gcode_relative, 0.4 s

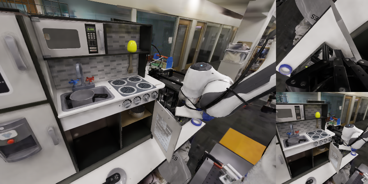R 375 -59 418, 15 -19 -97, 77 63 -1, 1. Camera 154 464 859, 66 -58 -48, -64 -77 5

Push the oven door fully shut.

G91 G1 X2.3 Y7.2 Z-0.4 A0.0 B-0.1 C0.0 S0.0
